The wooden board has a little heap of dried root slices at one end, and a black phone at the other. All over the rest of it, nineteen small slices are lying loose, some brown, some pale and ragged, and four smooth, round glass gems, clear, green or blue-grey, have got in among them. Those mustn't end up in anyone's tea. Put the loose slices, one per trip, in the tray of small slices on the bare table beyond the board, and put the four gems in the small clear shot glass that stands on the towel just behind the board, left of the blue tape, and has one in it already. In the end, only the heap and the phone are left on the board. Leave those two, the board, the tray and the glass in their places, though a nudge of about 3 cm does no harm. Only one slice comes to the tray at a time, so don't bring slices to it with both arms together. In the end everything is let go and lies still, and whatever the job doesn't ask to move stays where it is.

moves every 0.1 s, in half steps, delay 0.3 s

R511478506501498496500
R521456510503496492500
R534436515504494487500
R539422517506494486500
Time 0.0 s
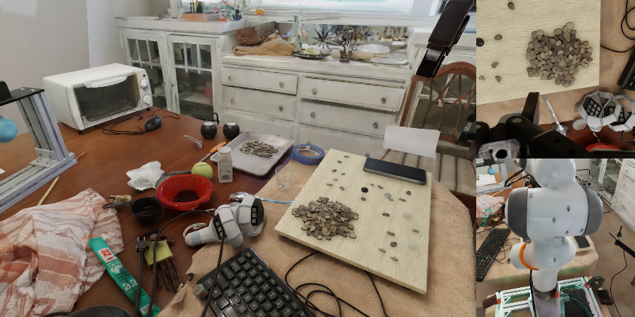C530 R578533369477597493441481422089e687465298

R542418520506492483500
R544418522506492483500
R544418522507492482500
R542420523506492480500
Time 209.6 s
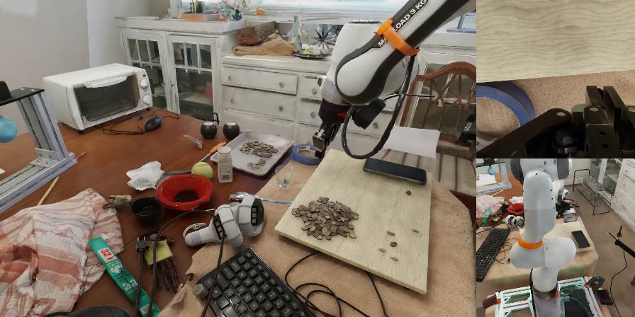C530 R557601427491599512437504423009e621468344

R399516548496500501491
R398516547494500503491
R398516547494500503491
R398520547496500504491
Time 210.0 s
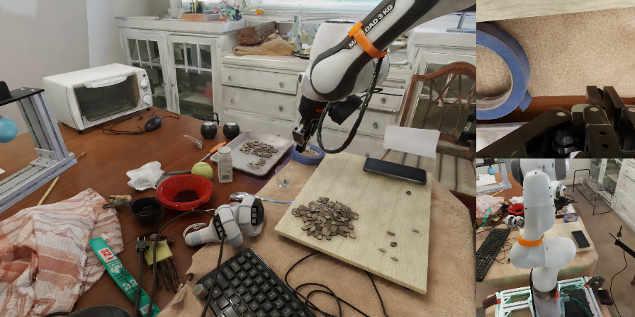C530 R545601435489598514437504422009e614474348

R398524547
R400538544494500503491
R402550543494500503491
R410564537496500504491
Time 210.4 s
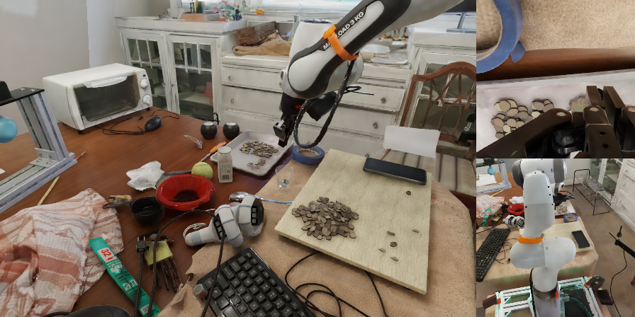C530 R533601443487598516437505423009e607482352

R420572530
R435568522494500503491
R446562513493500501491
R455552505493500501491
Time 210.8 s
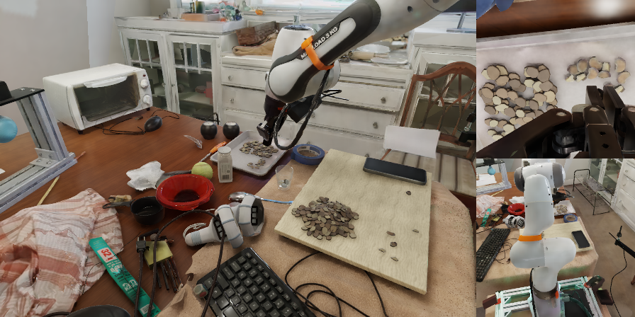C530 R523606450486597518436505423009e601491357

R460544500493500501491
R465538495491500503491
R469534491490498501491
R472532488490498501491
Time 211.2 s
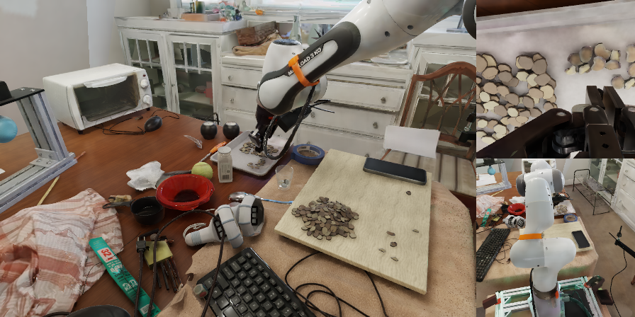C530 R518613455486597519436506423009e597500361

R473530487492498500491
R475530486492498500491
R476528484492498500491
R479524484492498500491
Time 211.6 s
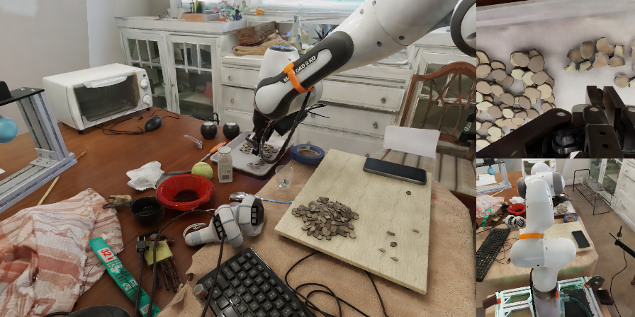C530 R516617456485597519436506424009e596504362

R480522483490500501491
R482518481490500501518
R483516480490500501518
R483514480492498500518
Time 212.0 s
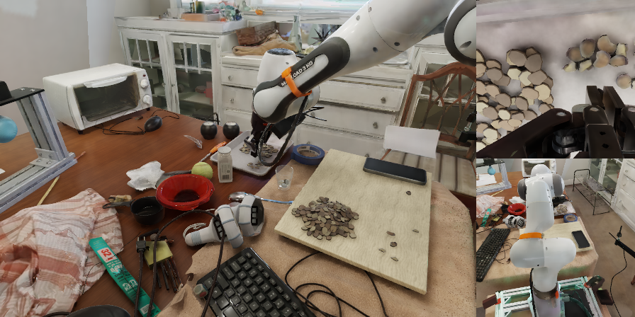C530 R514619457485597520436506423009e595506363

R485514479492498500509
R486512483492498500500
R490510487
R496506496
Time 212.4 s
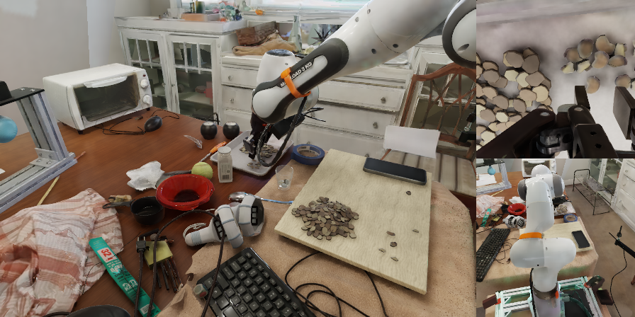C530 R514619456485597518435505424026e595507363

hold
hold
hold
R503498500
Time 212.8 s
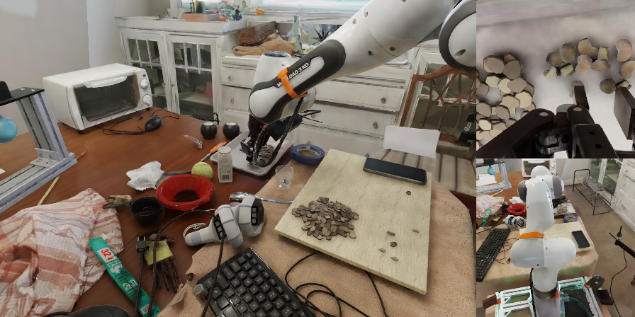C530 R512621454485598515435502424027e594509364

hold
hold
hold
hold
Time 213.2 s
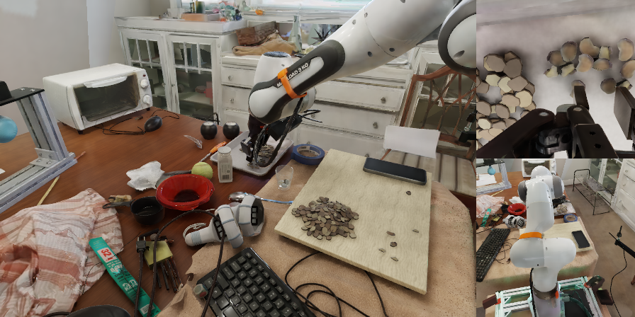C530 R512621454485598515436502423027e594509364

R513472493
R526446486499500499500
R540424478497500497500
R556410468496502496500
R571412456494502494500
R584422446496502493500
R597442436496500493500
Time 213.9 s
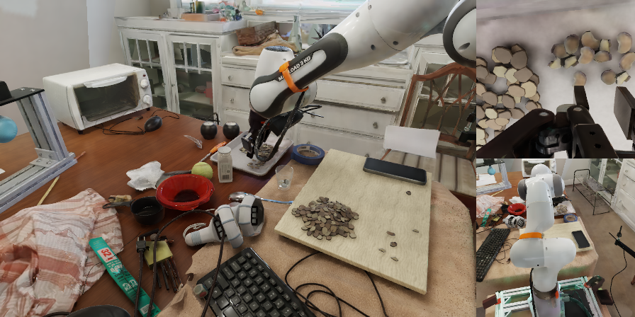C530 R513616455485598515436502423027e596506363

R606460431496500493500
R610476429497500491500
R611484431499500493500
R608488433
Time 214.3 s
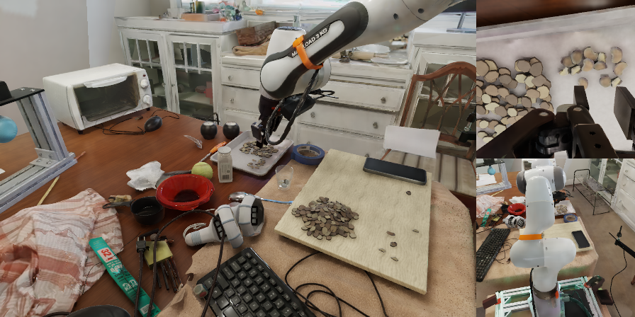C530 R521606451486598512435500424027e601494359

R607490435503500494500
R604488435
R603486436504500496500
R601484438503500497500
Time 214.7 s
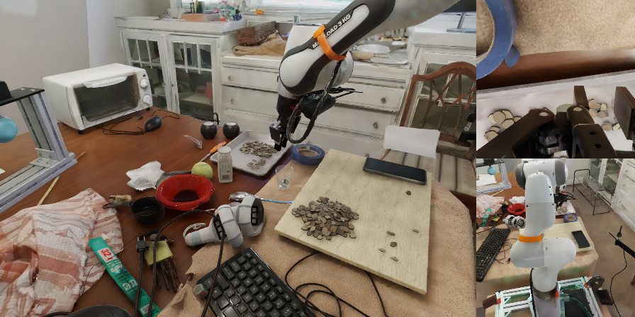C530 R535605443489599508435499424027e607484355

R601484438
R600484439503500497500
R600484439
R598484440503500497500
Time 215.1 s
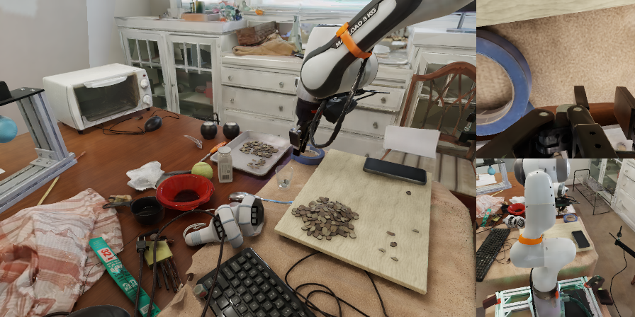C530 R548605436492599506435499424027e613477351

R595484440
R594484442504498499500
R594484442504498499500
R595484443
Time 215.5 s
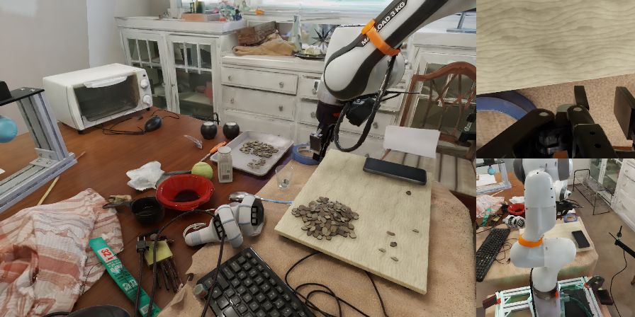C530 R562605428494600504434499425027e619471347

R594484445504500499500
R594484445
R591484445503500500500
R591484445
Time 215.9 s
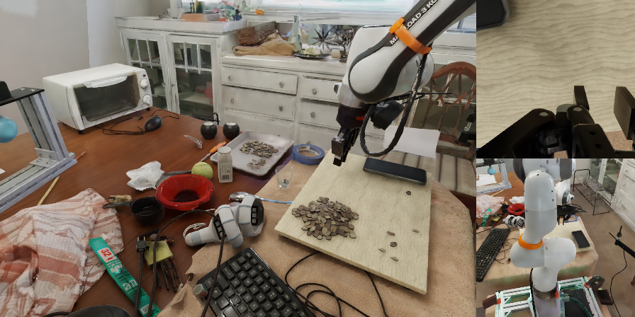C530 R575605421496600503434500425027e626466343

R590484446504500501500
R590484446504500501500
R590484446
R587486446504500501500
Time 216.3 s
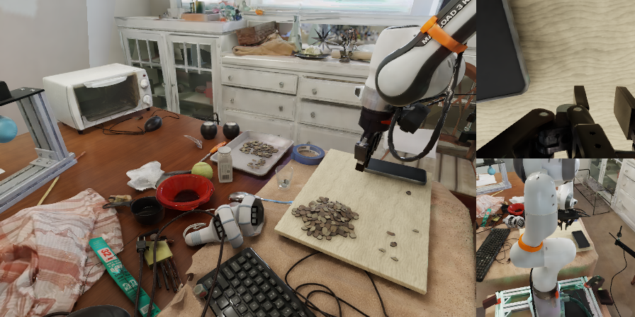C530 R588605414499600501433500425027e634462339

R587486446
R576500451504502501500
R561510457
R546516467506502503500
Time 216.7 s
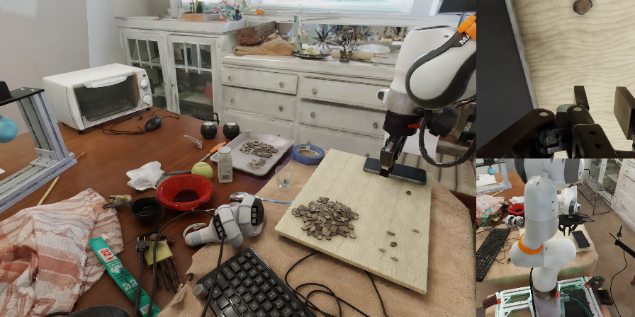C530 R601605407501600499434500425027e642459334

R529524478506502503500
R516526487507500504500
R510524496507500504500
R507524499507500504500
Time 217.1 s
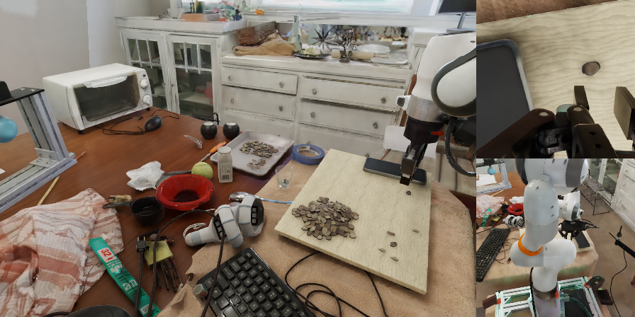C530 R611607401502600497433499426027e648458331

R506524503506500503500
R503522503506500503500
R501522504506500503500
R500522506506500503500
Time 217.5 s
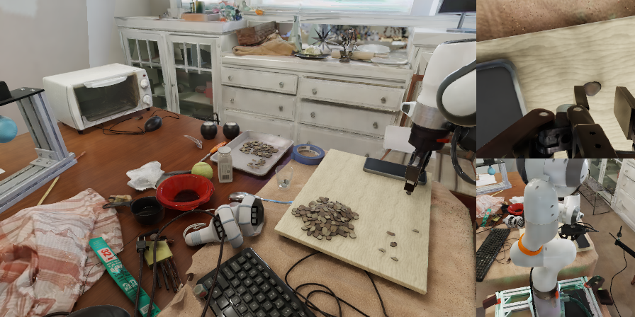C530 R613611399501600498433499426027e647458332

R499520504506500503500
R497514506506500503500
R496508504506500503500
R493504504506500503500
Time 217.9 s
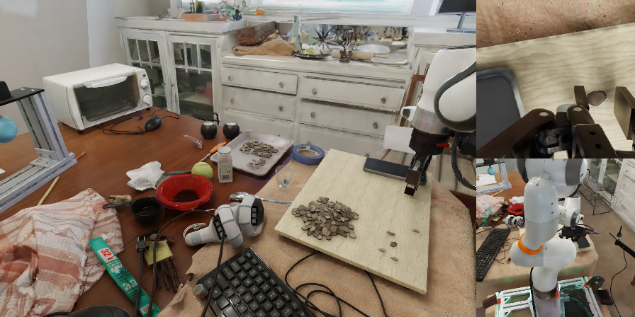C530 R614613399501600497433499426027e645459334

R491500506507500502500
R491500506507500502500
R494502503
hold
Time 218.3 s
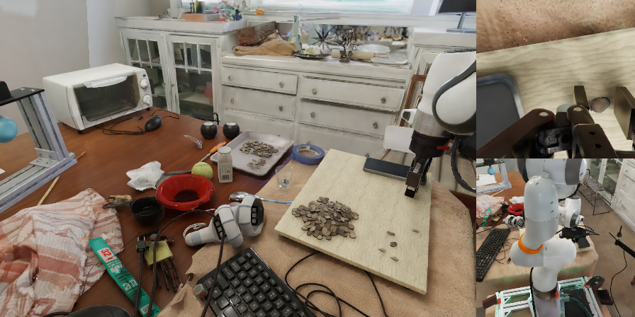C530 R615615399501600497433499426027e644459335

hold
hold
hold
hold
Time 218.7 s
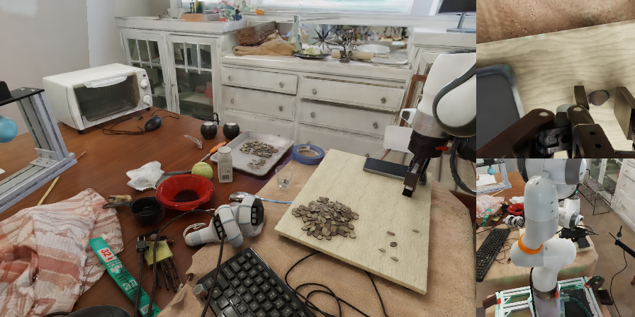C530 R613615399500600500434500425027e643459335

hold
R500498500500500500473
R500500500500500500473
R500500500500500500476
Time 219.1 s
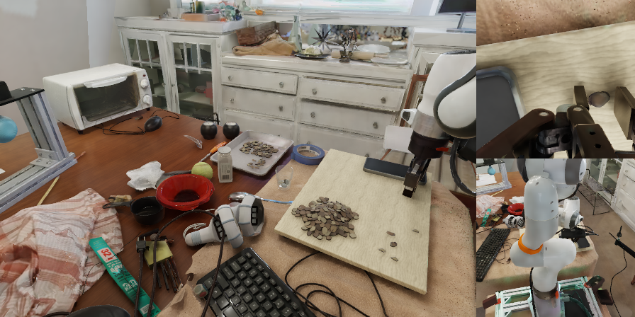C530 R614615399501600500433500426027e643459335

R503500500500500500485
R500500500500500500487
R500500500500500500487
R491472506501502501487
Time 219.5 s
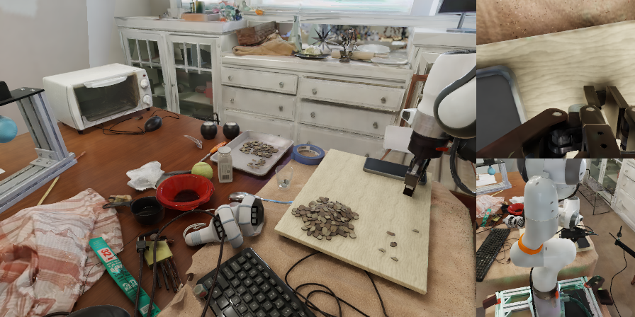C530 R613615399501600500433501426013e643459335

R481446513503502503490
R460430525503504506490
R443420530501506507490
R427432537500506506490
R419450540499504504490
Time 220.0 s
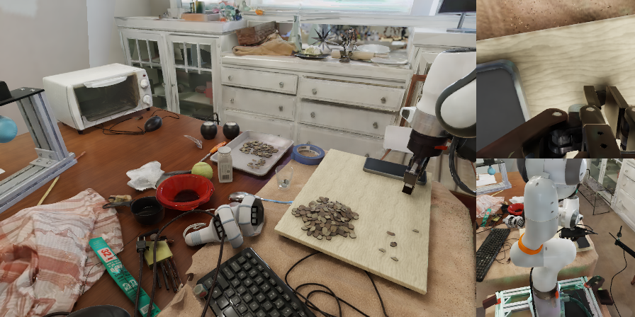C530 R612613401501600502433502426013e644459334

R413470543499504504490
R409486544497506503490
R407498548497506503490
R407506551496506501490
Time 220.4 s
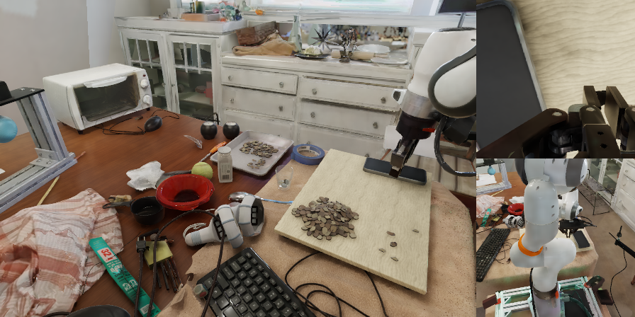C530 R603604407497600506431502428013e647458332

R406508553497506500490
R405510554497506500490
R403508553496506501490
R403508553496506501490
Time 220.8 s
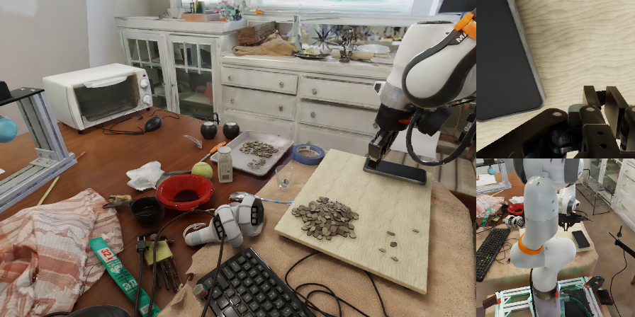C530 R591602414494599508429501430013e640460335

R403508553496506501490
R402508551496506501490
R400508550496506504490
R400508550496506504490
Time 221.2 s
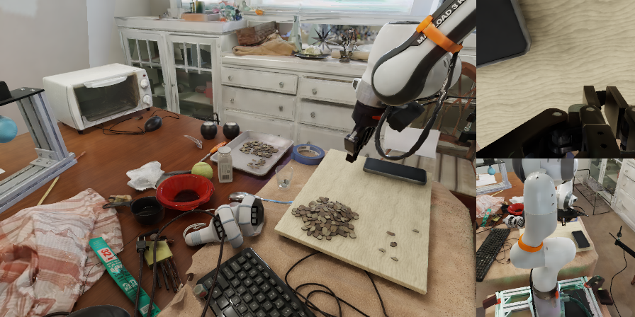C530 R579602422493599510427502432013e631463340

R400508550496506504490
R400510550494506503490
R399510548494506503490
R399510548496504504490
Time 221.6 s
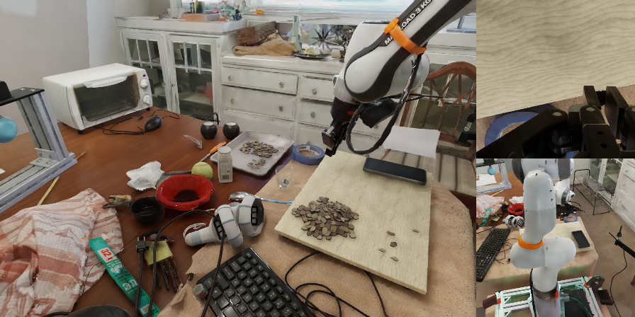C530 R566602430491599513425501434013e623467344

R396510548496504504490
R398512547496506504490
R398512547496506504490
R398512547496506504490
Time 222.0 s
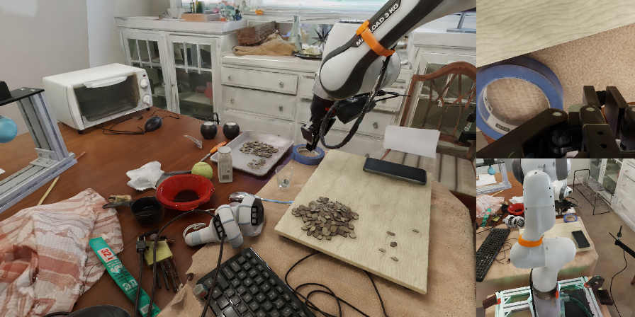C530 R554602438489598515423501436013e616473348

R398514547494506506490
R398516547494506506490
R399528548494506506490
R400538547494504506490
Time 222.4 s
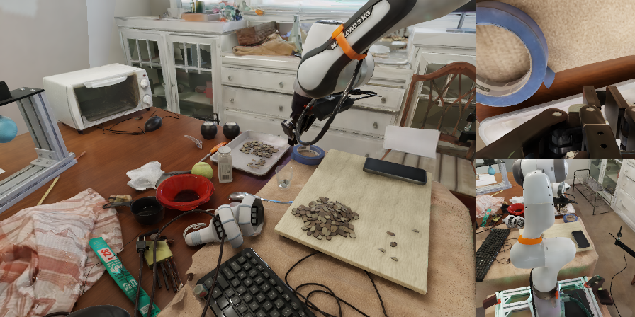C530 R541602446488598517422501438013e609480352

R408556543494504506490
R419564537493504504490
R437560528493504504490
R450556521491504503490
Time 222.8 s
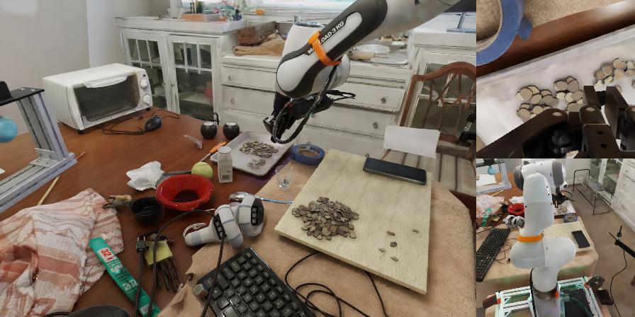C530 R529603453486597520420501440013e602489356

R460550514491502503490
R466544508490500504490
R470540504490500504490
R475534503490500504490
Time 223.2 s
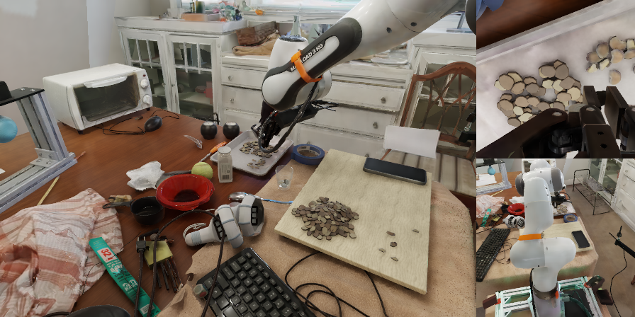C530 R521611458486597521419501441013e597499360

R477530500489500503490
R480524497489502503490
R480524494489502503490
R482524493489502503490
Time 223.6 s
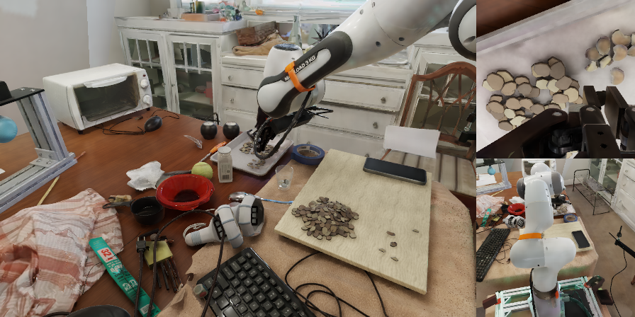C530 R519616460486597522419501441013e595504362

R483522491489500503490
R486520491489500503490
R489518491490500504490
R490514490490500504514
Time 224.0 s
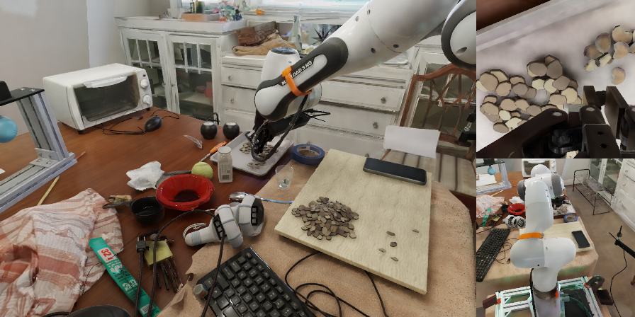C530 R517618461486597522419501442013e594507363

R490512490490500504514
R489510489490500504514
R489510489490500504507
R493508490491500503500
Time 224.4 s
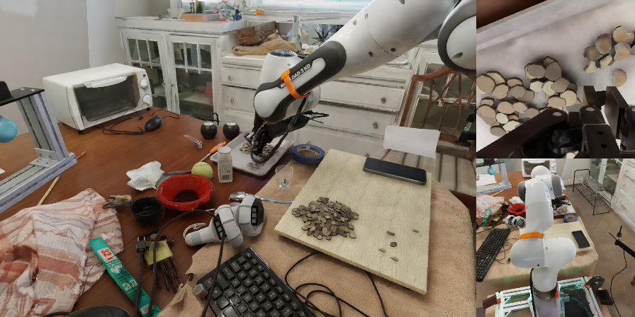C530 R517620461486597521419501441017e594509363

R496506496493498501500
R499502499
R499500499
hold
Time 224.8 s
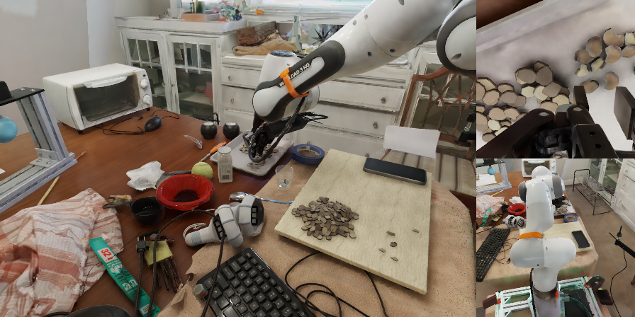C530 R516621460485597518418498443027e594509364

hold
hold
R510474487499502499500
R517448478
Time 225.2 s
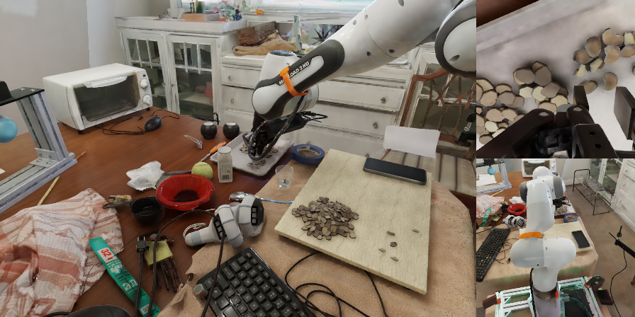C530 R516621460484597517419497442027e595510365

R527424462497504497500
R540408447496506496500
R556410429496508493500
R570418415494510491500
